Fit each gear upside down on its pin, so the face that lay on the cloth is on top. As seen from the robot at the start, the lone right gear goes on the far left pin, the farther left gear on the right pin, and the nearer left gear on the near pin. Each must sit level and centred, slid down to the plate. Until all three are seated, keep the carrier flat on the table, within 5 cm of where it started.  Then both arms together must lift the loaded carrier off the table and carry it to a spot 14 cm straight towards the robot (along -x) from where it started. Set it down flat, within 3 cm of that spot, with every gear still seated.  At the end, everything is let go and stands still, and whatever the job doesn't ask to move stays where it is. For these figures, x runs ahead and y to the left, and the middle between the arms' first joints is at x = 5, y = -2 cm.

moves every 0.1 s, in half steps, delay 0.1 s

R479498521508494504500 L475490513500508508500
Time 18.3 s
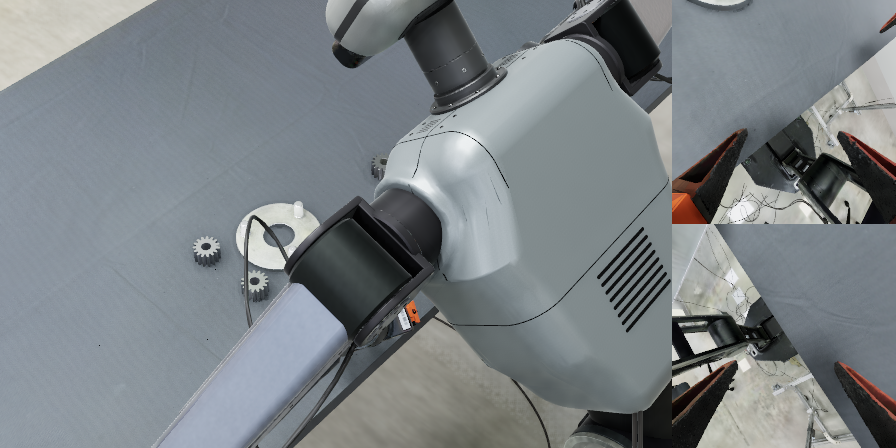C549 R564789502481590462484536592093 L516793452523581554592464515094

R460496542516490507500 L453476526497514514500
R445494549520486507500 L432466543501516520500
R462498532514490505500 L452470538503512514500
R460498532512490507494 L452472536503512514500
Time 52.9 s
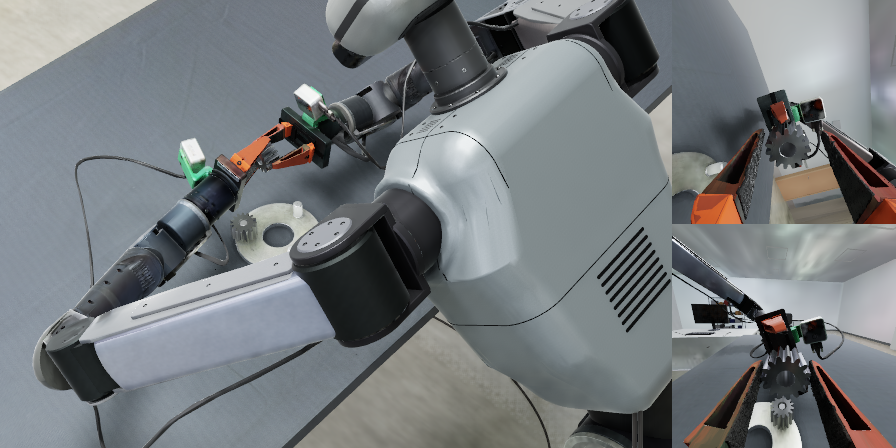C549 R473771516425482436435500576042 L474770519561493579521405476059

R524504507519482481490 L456502462498504504505
R529500514525480479490 L452504455499512514500
R529504516527484479490 L458504460499518520500
R529504512529486479490 L472500468499524524500
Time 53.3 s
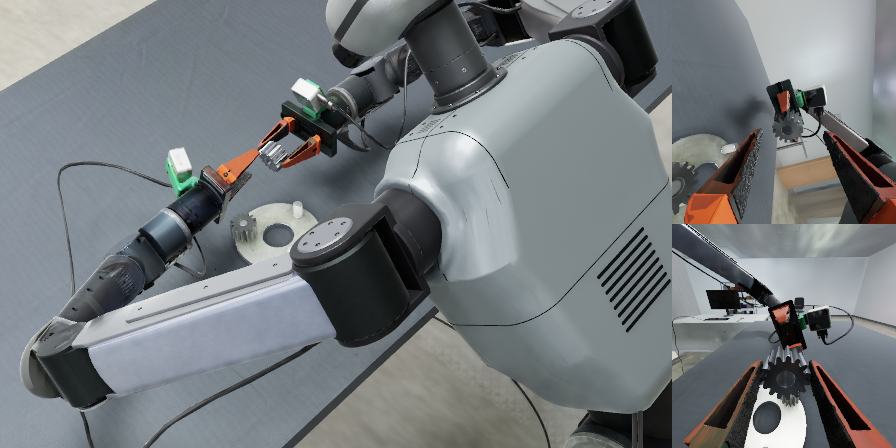C549 R478772517434504425425501566042 L469771511569498572524406475063

R528506509531486478490 L481498471499528526500
R525506511531490480490 L483498475501528528500
R523506511531494482490 L485498475501528528500
R524506509531498480490 L489500475501528528500
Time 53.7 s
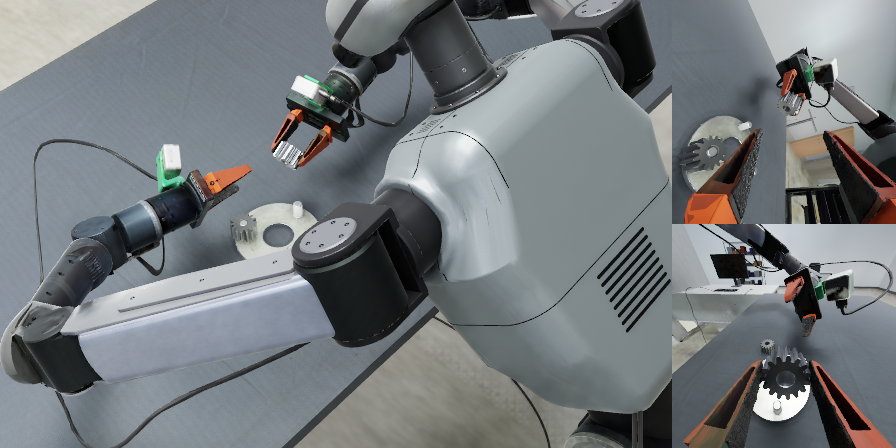C549 R483775519444531424420502560042 L466772504581514556535411471063

R522506509533500480490 L491500478503528528500
R520506507533502482490 L495500478505528528500
R518506505531506482490 L497502476502526530500
R514506503531508482490 L497504476502524532500
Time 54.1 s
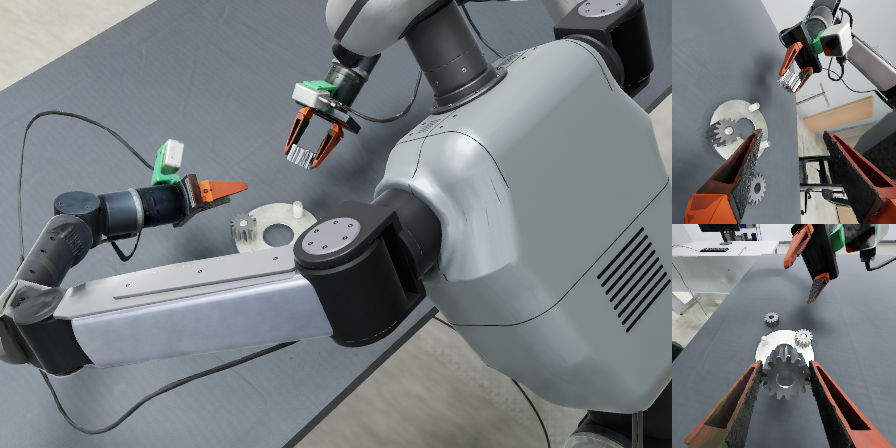C549 R488778521451558435422504562042 L464774498586531541547420463063

R510506501529508483490 L497502474504522534500
R508508498527510483490 L497506472506518534500
R506508496527510481490 L496508468506516536500
R503508488527508481490 L494512468504512538500
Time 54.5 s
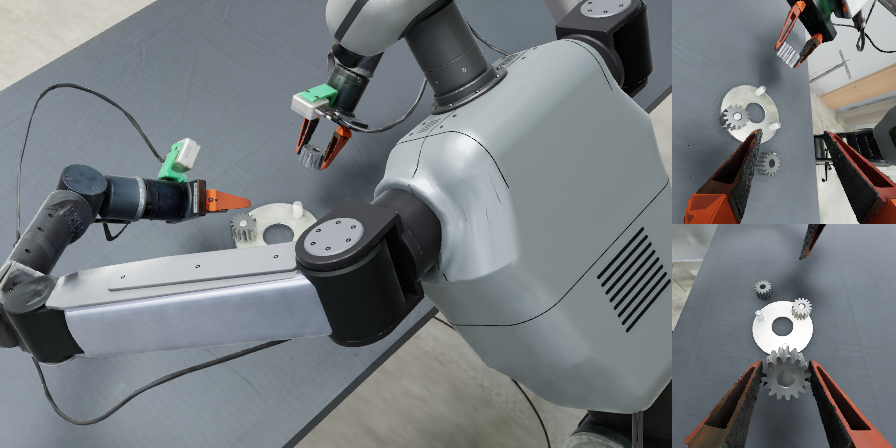C549 R492782525458579455430503571042 L464777492581552529559434453063

R499506484525506481490 L496512470504510538500
R499510484523506479490 L499514472504508538500
R495512484523506477490 L501516474504506538500
R491516482521504477490 L503516474502504538500
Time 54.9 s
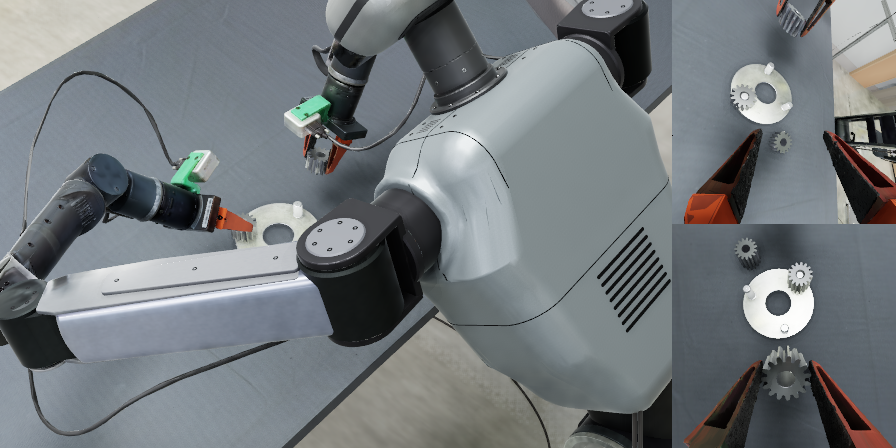C549 R494785525472593475436502577042 L464781487564572525572453449063

R487518479521502479490 L505518476502504538500
R481528479515500485490 L509522476500506538500
R477536475509498490490 L511524477498506538500
R483526479 L513514485499506522500
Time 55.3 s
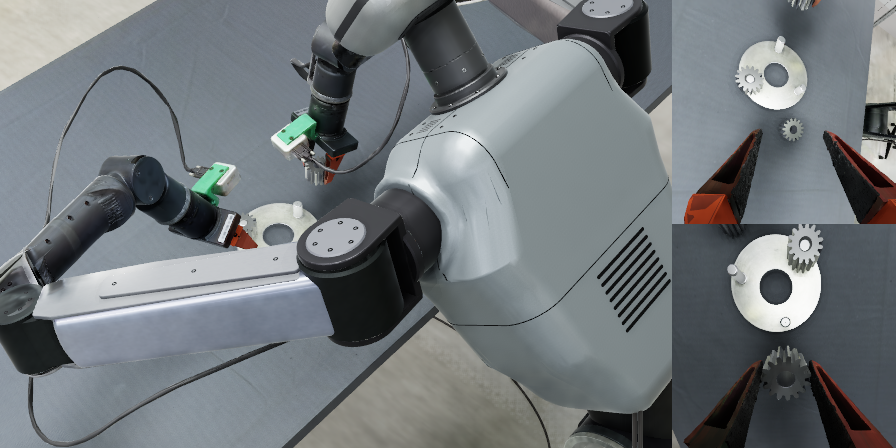C549 R493790523484598487438500578042 L463786483541588525582476449063

R487518481 L517516487497508520500
R487516489 L515524487497506528500
R489516489 L524518491497508520500
R493508490 L524516493497510514500
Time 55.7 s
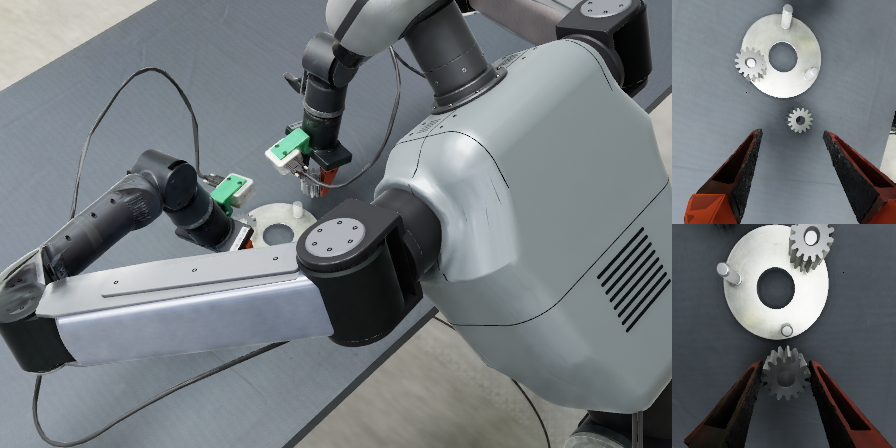C549 R492793522486598488438501578042 L465789481527594522584488447063

R492502492 L516516495497508516500
R492500492 L518514495497506514500
R492500494 L518512497497506510500
R492502494 L516510497498506508500
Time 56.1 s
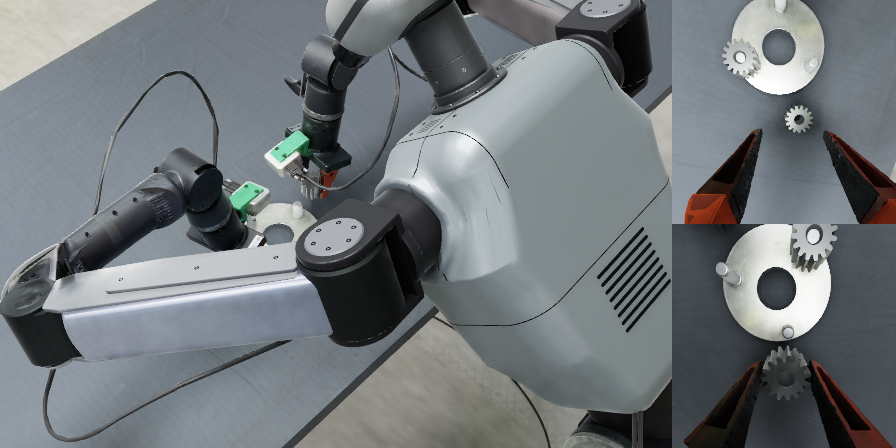C549 R492793521485598488438501578042 L466792480518597519583496445063

R494502496 L514510495497506510500
R498502496 L514512495499506512500
L514508497500506506500
L514504499
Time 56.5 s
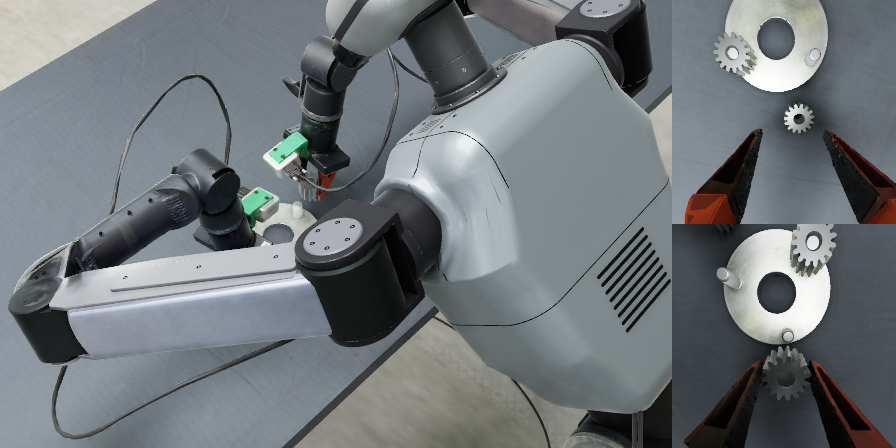C549 R491794521485598487437501578042 L467794479512598518582501443063

L508502500
L506502500
L506502498
L504500498
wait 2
R490502493
R483504487
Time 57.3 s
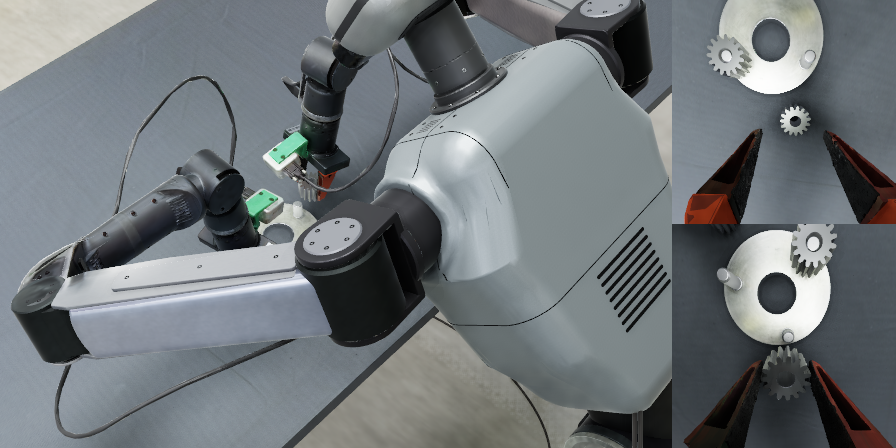C549 R491794520485598487437501578042 L468794479512598518582501442063

R477506483
R477506483
R485504489
R490504493
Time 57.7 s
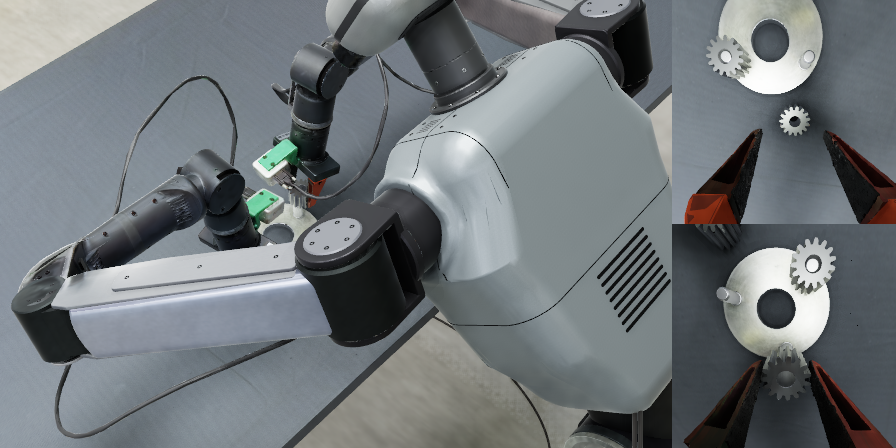C549 R486795517484598487437500577042 L468794479512598518581501442063

R496506498
R498508500
R500508502
R500510502
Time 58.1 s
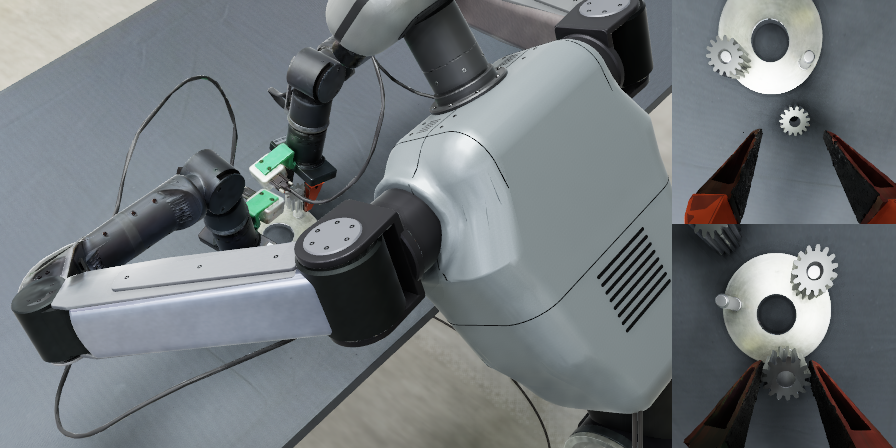C549 R486796517484598487437501578042 L468794479512598518581501442063

R498512502 L506520504
R498512502 L510538507
R498510502 L512544505498502500500
R498506502 L510532503
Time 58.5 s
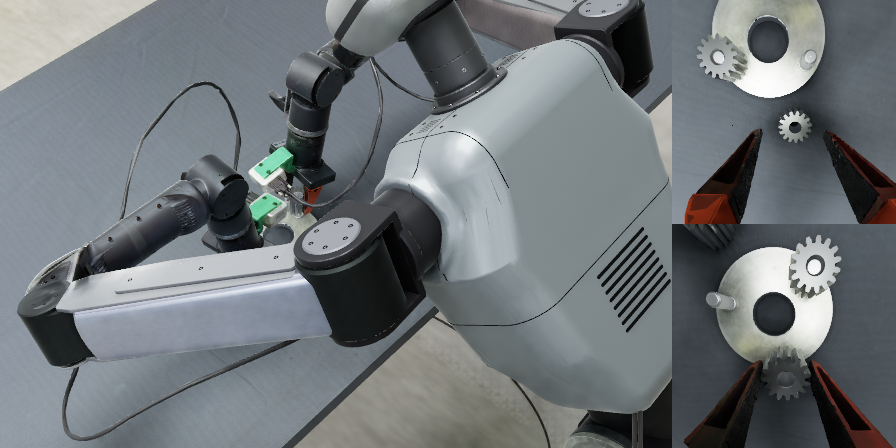C549 R485798517485598487437501578042 L469799480512598518581501441063

R498508500 L506526502
R498510500 L502524502
R500512500 L502522502
R500508502 L502518502
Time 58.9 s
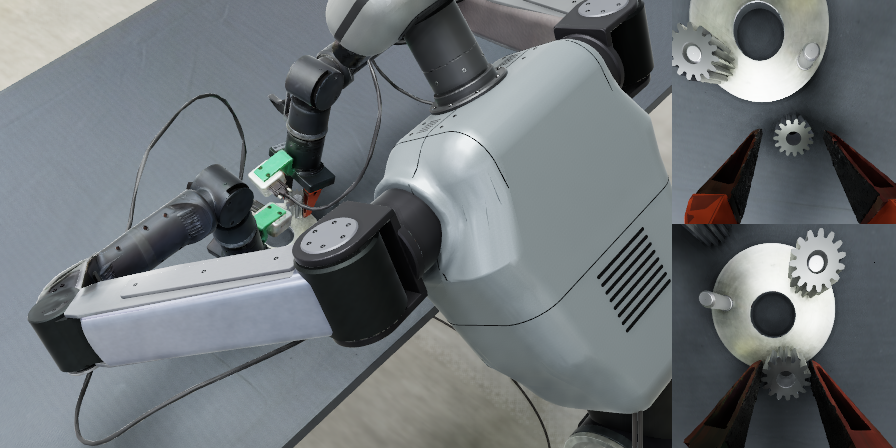C549 R485800517485598487437501578042 L470803480511598517580501441063

R500506500 L502516502
R498508502 L502512502
R500512502 L502508502
R500514500 L500506504
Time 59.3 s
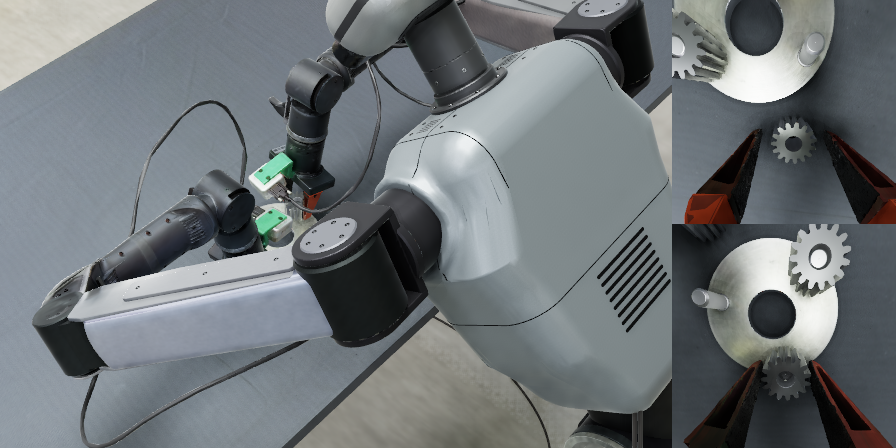C549 R485802517485598487437501578042 L470805480511598516580501441063

R500508500 L500504504
L500504504
L500502504
hold
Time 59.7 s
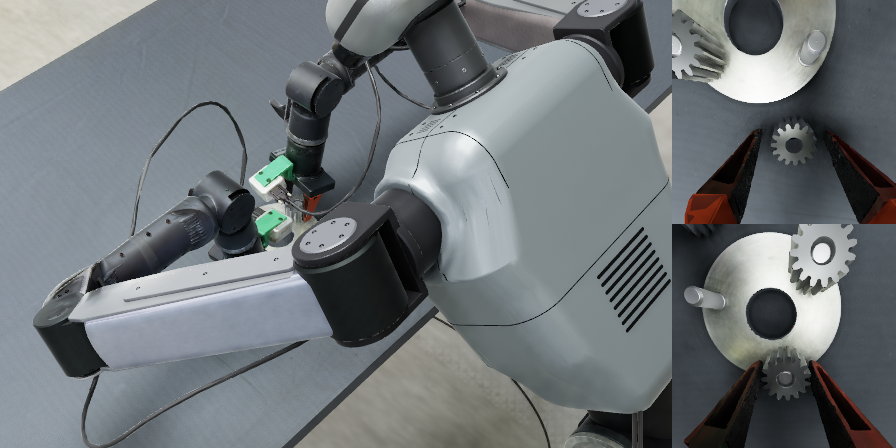C549 R485802517484598487437500578042 L470806480511598517581501441063

hold
hold
R498500502500500500518 L500500500502500500460
R500500502500500500517 L500500500502500500460
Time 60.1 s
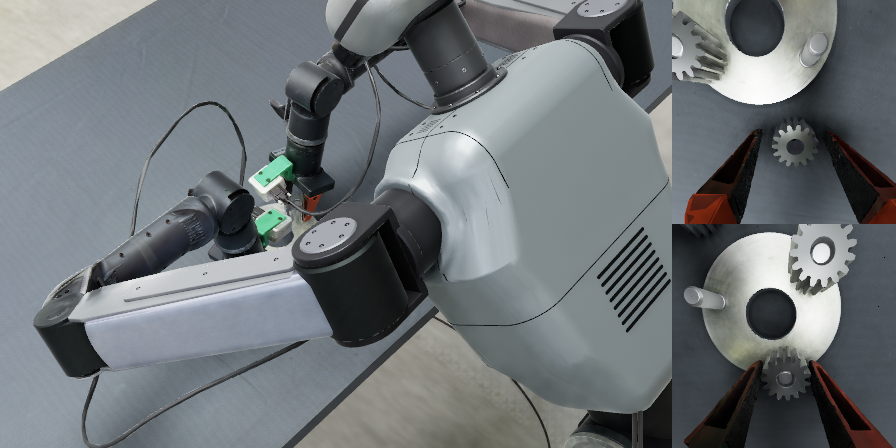C549 R485802517484598487437500578043 L470806480511598517581501441049

R500500502500502500514 L500500498500500500460
R504500500 L498500498500500500460
L500500498500500500460
L500500498500500500460
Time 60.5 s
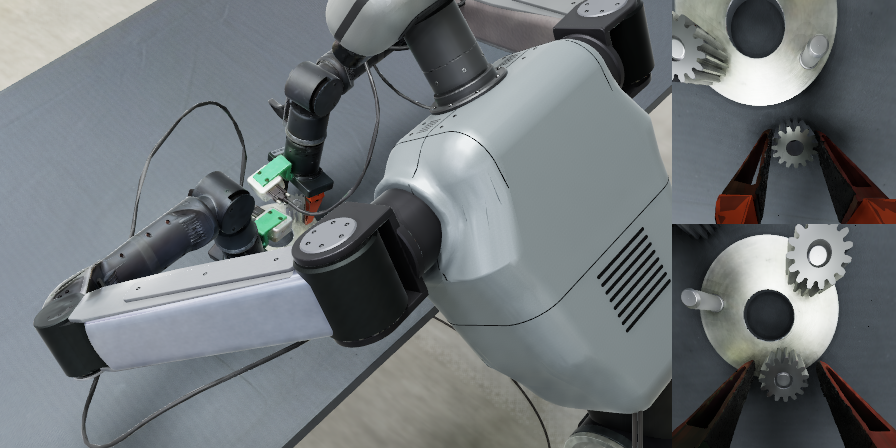C549 R485802517484598487437500578058 L470806480511598517581501441042

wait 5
R500478500 L500484500500500498490
R500456500498498502500 L500466500
R496446500493496512506 L498452504503496488490
R500452502487496515506 L489446509505492480490
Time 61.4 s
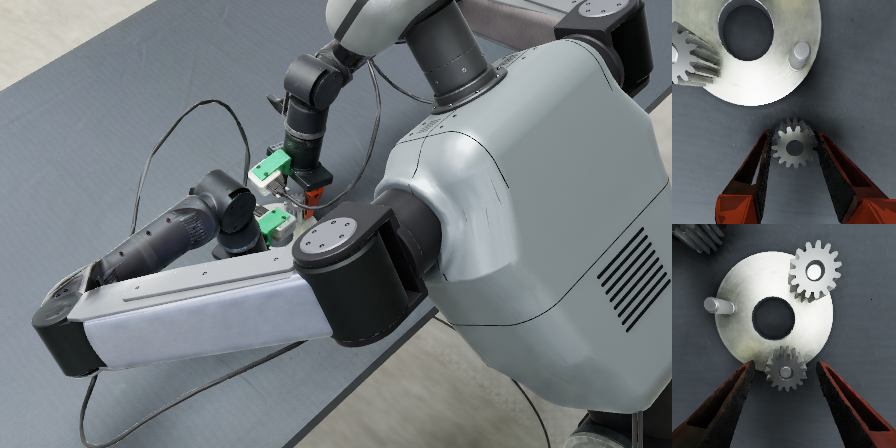C549 R483796516481597485436499577060 L473802479517597517580496441042

R506460506481494519500 L485446511507490472490
R504464508479494525500 L483448511508490468490
R505466512477494527500 L479450515506488466490
R505468512477492525500 L479452517504490464490
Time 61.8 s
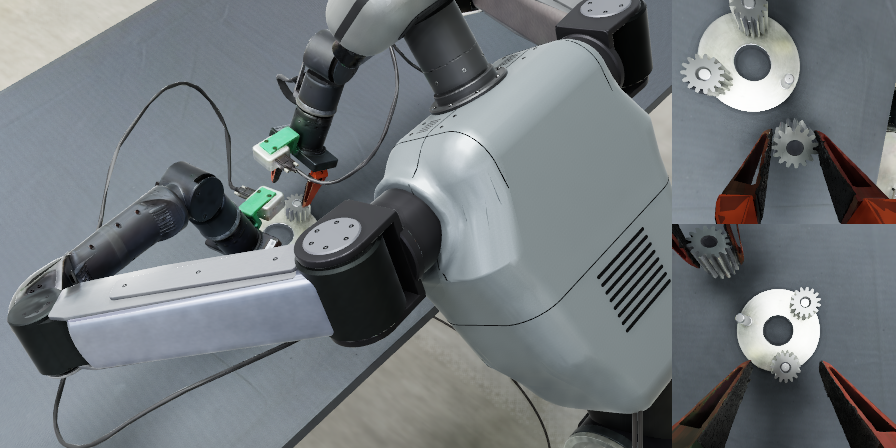C549 R483788515466588468432501573063 L474792481540589521580478444042

R505470514475490525500 L483456523504490464490
R503470512475490525500 L485458527504490462490
R503474514475492523500 L488460529502492462490
R501476514475492523500 L488462531500492462490
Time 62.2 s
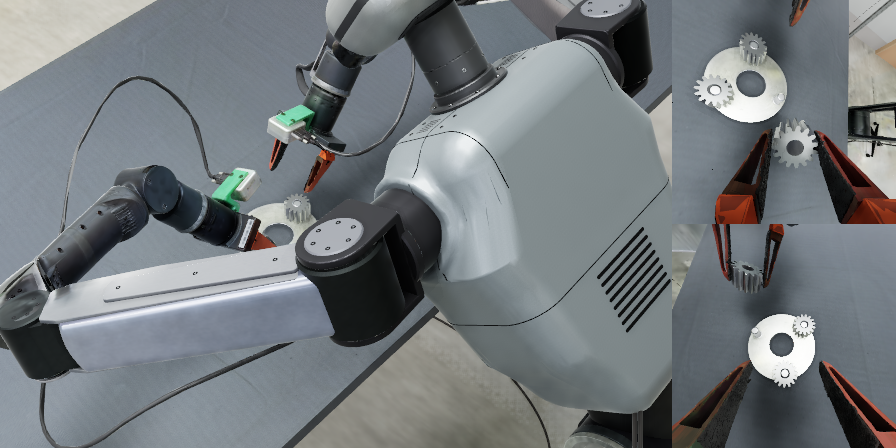C549 R483780515455573448424499565063 L474785484563574524572456446042

R501482516473494521500 L492464536500490462490
R501482518471494519500 L496466542498488462490
R499484518471496519500 L502470544498488462490
R497484518471500519500 L506474544496488462490
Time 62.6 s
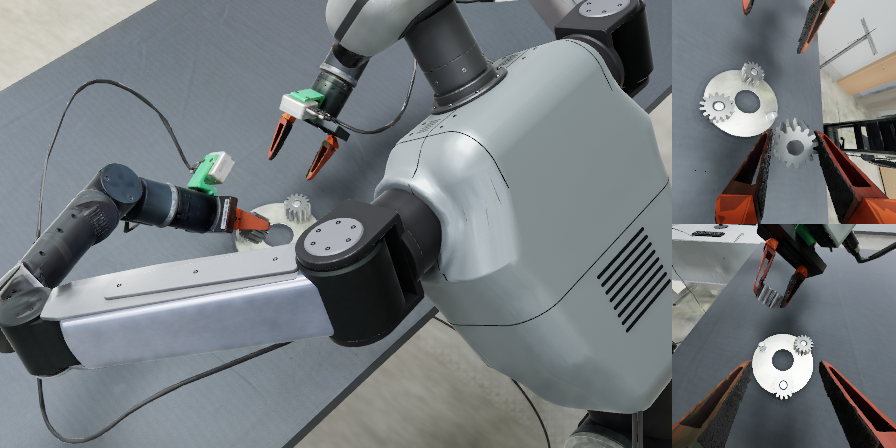C549 R483775516450552431419499559063 L472778490579555528561438451042

R497488516469502518500 L506476544496484462490
R497488518469502520500 L506478544496482464490
R497492518469506518500 L506482544496480466490
R495492518469510518500 L506484544498478466490
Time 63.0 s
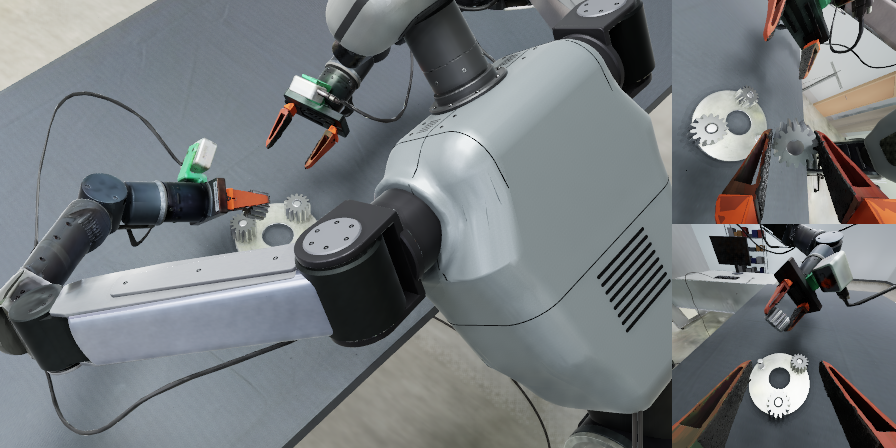C549 R482771518443527422419499559063 L473774498586534538549422460042

R497494516471512519500 L508486544498476468490
R497496516471514519500 L508488542498474470490
R497498516473516519500 L506488542500472470490
R497500514475518519500 L506490540500472470490
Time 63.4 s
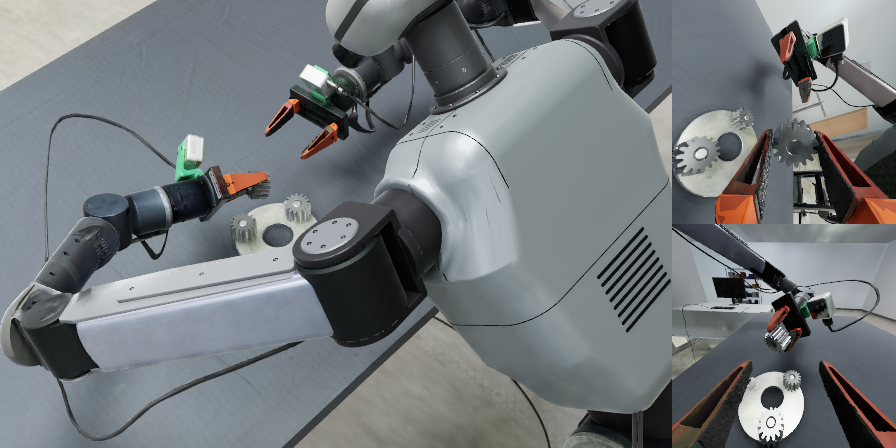C549 R481769521433501425425499567063 L473772506582516555538413469042

R497500512477516519500 L508492538499474472490
R497502510481514515500 L510490533501476476490
R496500504487510511500 L513490525503484482490
R498500500492506506500 L511492519501488484490
